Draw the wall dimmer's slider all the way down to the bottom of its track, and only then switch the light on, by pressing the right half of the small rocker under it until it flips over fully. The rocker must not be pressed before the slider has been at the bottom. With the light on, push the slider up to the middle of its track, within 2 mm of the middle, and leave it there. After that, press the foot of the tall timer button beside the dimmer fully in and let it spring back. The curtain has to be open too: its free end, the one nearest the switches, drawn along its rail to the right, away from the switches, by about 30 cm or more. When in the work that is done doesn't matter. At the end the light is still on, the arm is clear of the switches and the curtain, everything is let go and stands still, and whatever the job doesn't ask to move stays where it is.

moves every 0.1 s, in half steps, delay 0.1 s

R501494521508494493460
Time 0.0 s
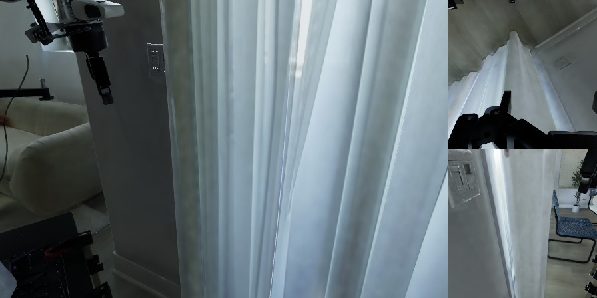C523 R430537411506599509454495588085e347459315

R502488542514490485460
R503480569523482475460
R502476584527478469460
R500482566523482475460
R500482566524482477460
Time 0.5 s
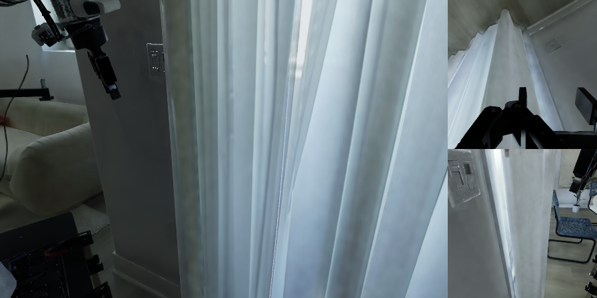C523 R431534421516597519447492584050e347459314

R503478571528480476460
R502478567526482476464
R502478573525480474473
R503478582527478474483
R503482575524480477492
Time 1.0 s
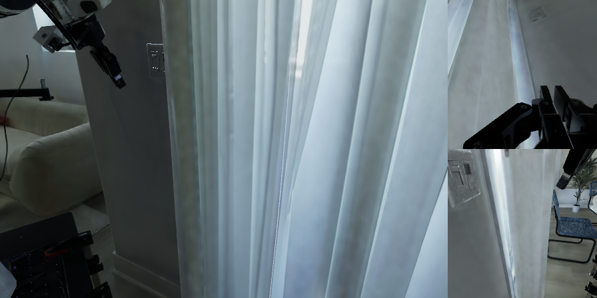C523 R432530435528589536437489577004e348459313

R504484579524480477500
R506482585525480474500
R506482578521480476500
R506482583521480476500
R507480587523480475500
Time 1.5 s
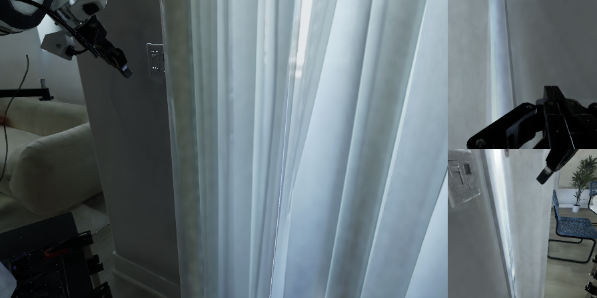C523 R433525448535578551428488568000e351457316

R506482578522482478500
R507482582521480476500
R507480588521480474500
R508482571516484480500
R509482575514484480500
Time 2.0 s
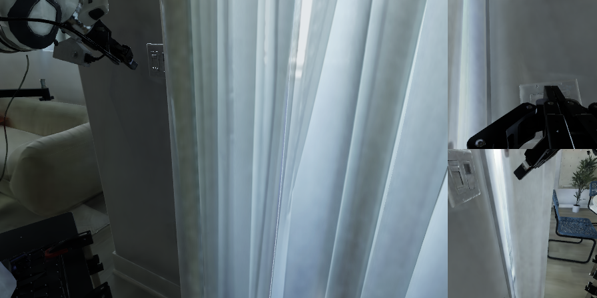C523 R433521464539563567419490557000e358452325

R516476575514486480500
R516478564512488481500
R517480562511490483500
R515480556509492484500
R515480550508492487500
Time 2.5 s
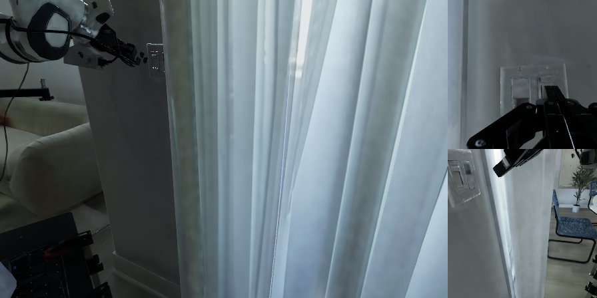C523 R433519474539554575414492551000e364449335

R514482546506494487500
R514482540505494490500
R512484536505494490500
R512486528503496490500
R511486526503496490500
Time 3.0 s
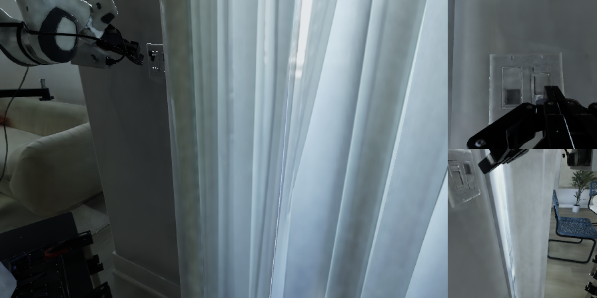C523 R434517480539549578413494548000e367449341

R510486524503496490500
R511486519504496492500
R510488518502498493500
R510488518502498493500
R510488516502498493500
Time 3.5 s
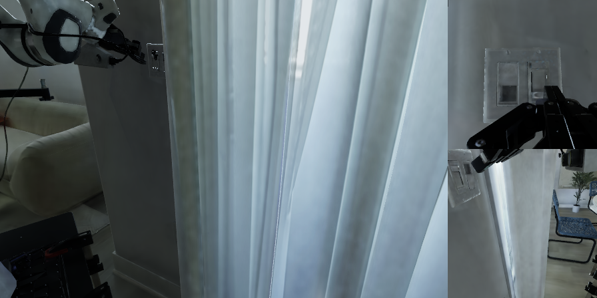C523 R434516483539548579412495547000e368449343

R511488513
R510490511
R510490509
R509490507
R509490507
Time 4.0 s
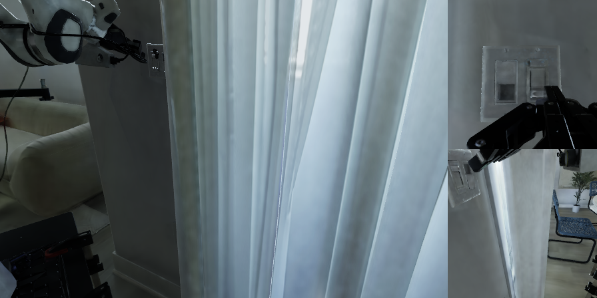C523 R434516484539547579412495547000e368449344

R508492506
R506496504
hold
hold
hold
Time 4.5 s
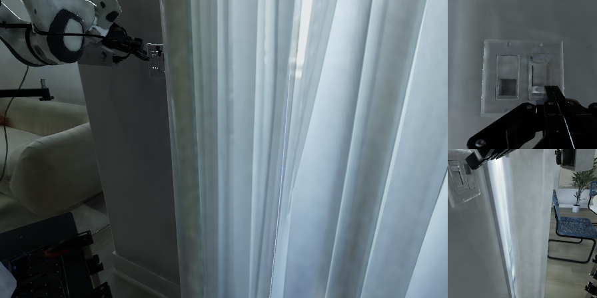C523 R435515485540546579411497546000e368449345

hold
hold
R510506509499502504500
R519512517501502508500
R520514521499502509500
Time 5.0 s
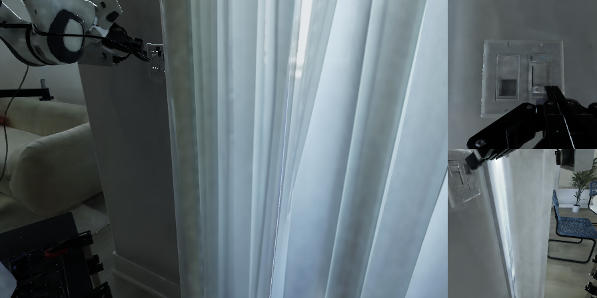C523 R436515486540546579412497547000e369449346

R522518522500502511500
R522518520499502509500
R519516517499502509500
R516514516498500507500
R513512514500500506500
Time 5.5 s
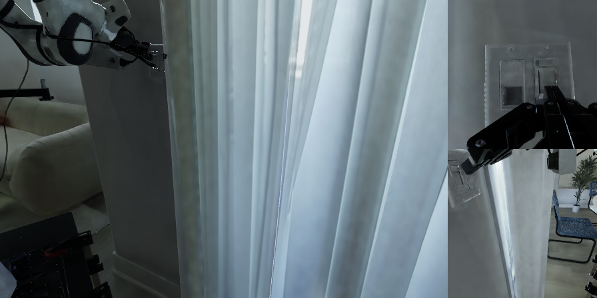C523 R439517489539548579412492548000e374449350

R512508515
R509506514
R508504512499500504500
R506502511
R505502507
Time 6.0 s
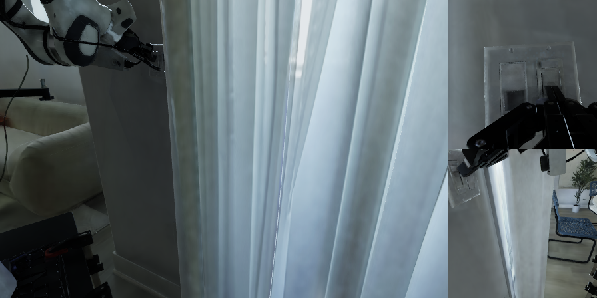C523 R441518491538548579413490548000e377449352

R503502503
R503502503
R503502503
R503502503
R503502503
R503502503
R503502503
R505508507
R506514511498500505500
R506522511498500507500
R506528511496498508500
R504530511496498508500
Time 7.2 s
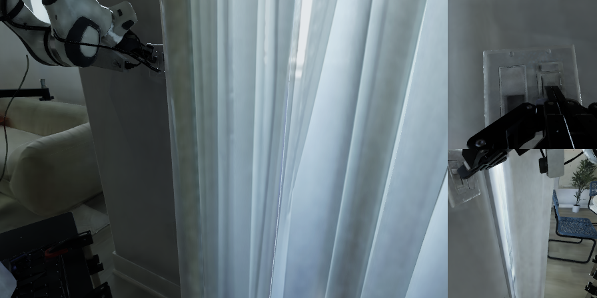C523 R441520491537549579413489548000e378449352

R504528511496498508500
R506522511498500507500
R506518511498500505500
R506518511498500505500
R506516511
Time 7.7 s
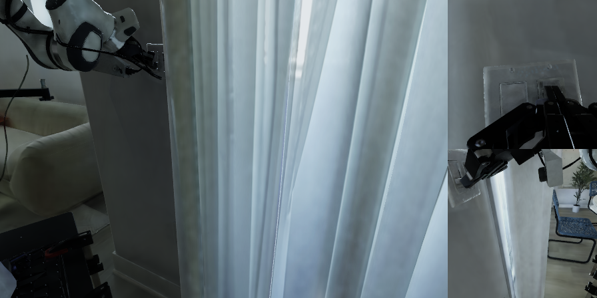C523 R441524491536552578413488548000e380449354

R506514511
R506510511499498504500
R506508511
R506504511
R506504511
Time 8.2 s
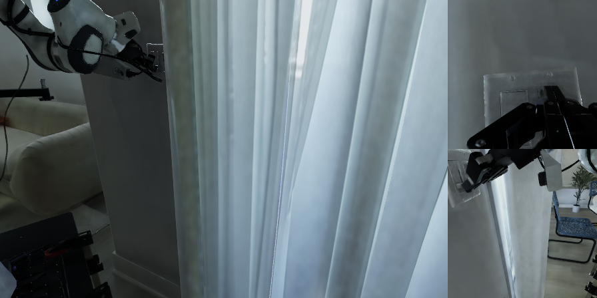C523 R441527491535553577413488548000e381449354

R506504511
R506504511
R506504511
R506504511
R506504511
R506504511
R500502500499500503500
R494500489498500501500
R494504483
R496506476497502499500
R498514477496502501500
R500522481
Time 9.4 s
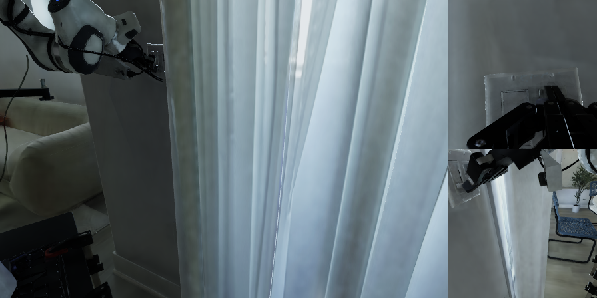C523 R441527491535553577413488548000e381449354

R500518483
R502518489497502503500
R504516494498502505500
R503514497
R503512501
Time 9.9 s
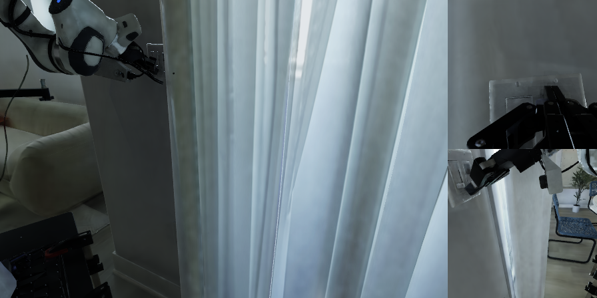C523 R442529490535554576413488548000e381449355

R503508503
R504506505499502504500
R502504506
R502504506
R499504504
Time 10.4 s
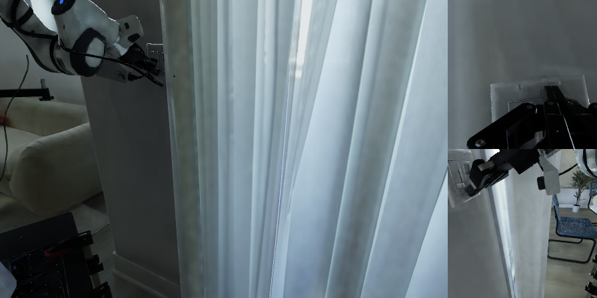C523 R443530490535554576414487549000e382449355

R499504504499500503500
R500504506
R502504506
R502504506
R502504506
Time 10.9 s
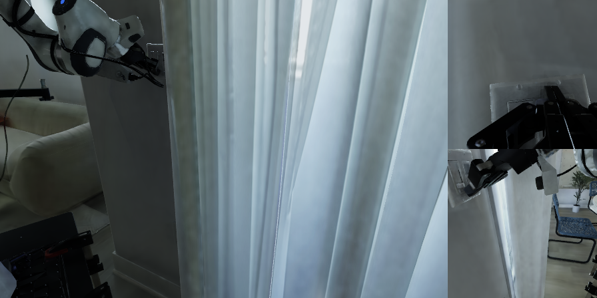C523 R443530491535554576414486550000e383449356

R503504508499498503500
R503504508
R503504508
R503504508
R503504508
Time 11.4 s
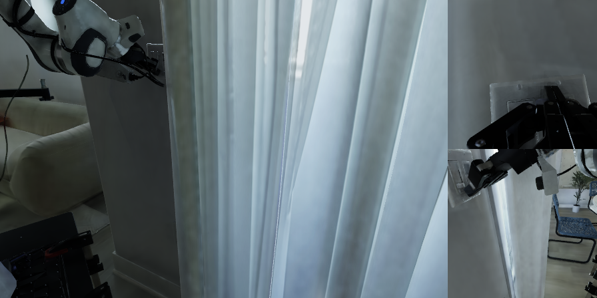C523 R443530491535554576414487549000e383449356

R503504508
R503504508
R503504508
R503504508
R503504508
R495506493499500503500
R488508479496500499500
R483508470495500498500
R478508461494500496500
R474500461494498494500
R470494464495498493500
R473486471497498492500
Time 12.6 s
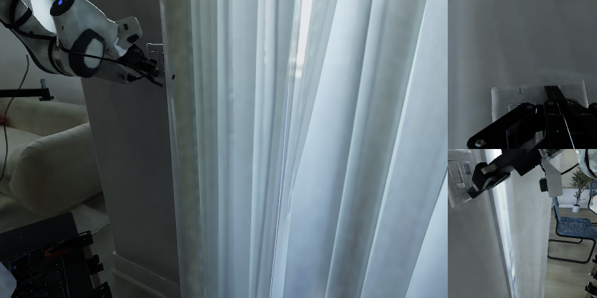C523 R442531489535555576413489549000e382449355

R478482478
R485484486501500497500
R489488493
R496494499501500502500
R498494505501500504500
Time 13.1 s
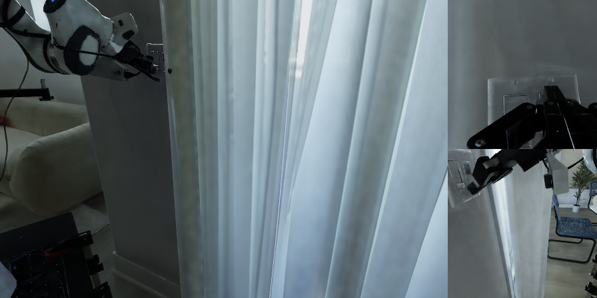C523 R440528489536554576413491548000e379449353

R498494505
R499498509
R498502511502500506500
R498504513501500508500
R501504515501500508500
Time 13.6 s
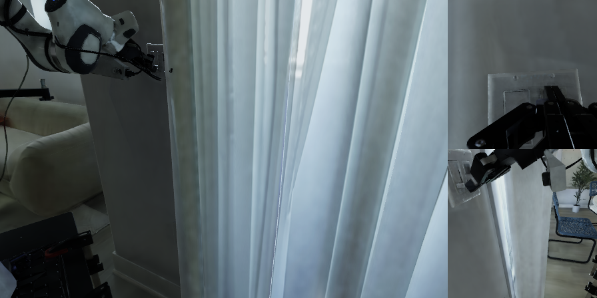C523 R441527490536553577413490548000e379449353

R501504515501500508500
R498506513501500508500
R496506512500500506500
R496506514500500506500
R496506514500500506500
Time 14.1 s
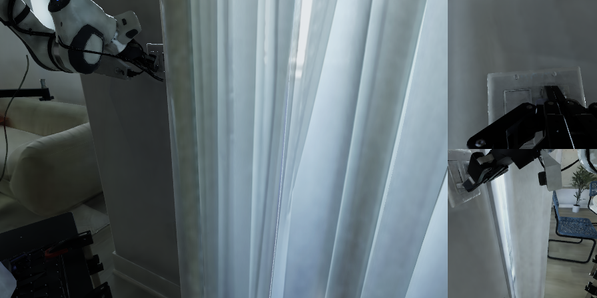C523 R442527491536553577413489548000e381449354

R496506514500500506500
R496506514500500506500
R496504514500500506500
R498504513500500506500
R498504513500500506500
R498504513500500506500
R498504513500500506500
R498494513502500506500
R498484513503500503500
R499476515
R499468515504500501500
R501462515506500500500
R501454515508500497500
R501450515508500497500
R501450515508500497500
R501454515508500497500
R501458515506500500500
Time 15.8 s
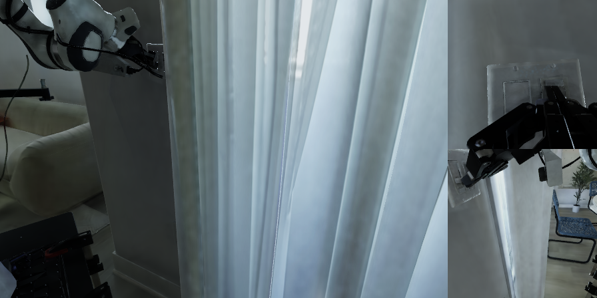C523 R442524491537551578413489548000e380449353

R501466515
R501470515
R499472515
R499474515
R499474515
R499474515
R499474515
R499474515
R499472515
R501470515
R501472515
R501472515
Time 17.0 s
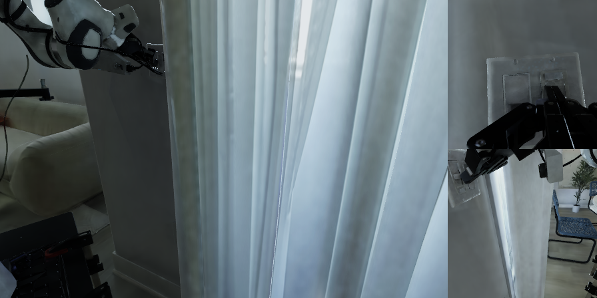C523 R442522491537550578413490548000e379449353

R499474515
R499474515
R499474515
R499474515
R499474515
R499474515
R495486498502500499500
R490496482497500499500
R490498476497502497500
R491500467
R504514463495504498500
R518528460492506503500
R531536462493508505500
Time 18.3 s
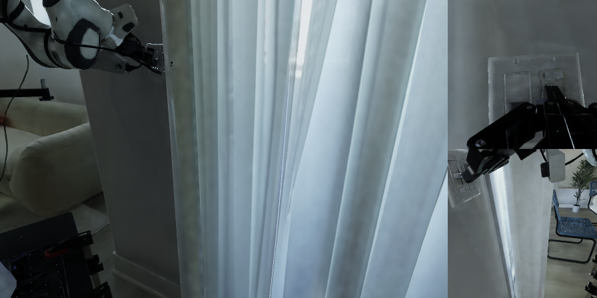C523 R442522489538550578413491548000e378449352

R538536468494510506500
R534536476494508506500
R527532486496506508500
R519528493496504508500
R510520499498502507500
